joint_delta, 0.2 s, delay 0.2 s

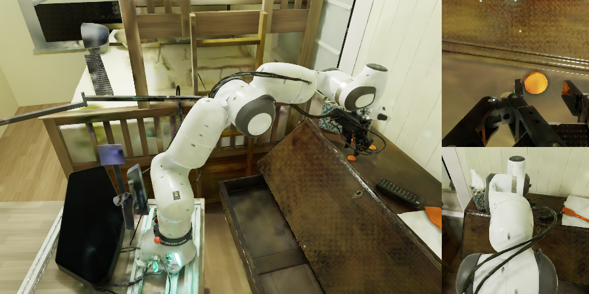R joints 16 28 4 -79 -2 111 3, 677 244 311, 5 4 -100, -33 94 2, 48. Camera 129 -658 1015, 3 80 -60, 100 -4 0

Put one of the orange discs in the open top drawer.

R512559496600489451515500
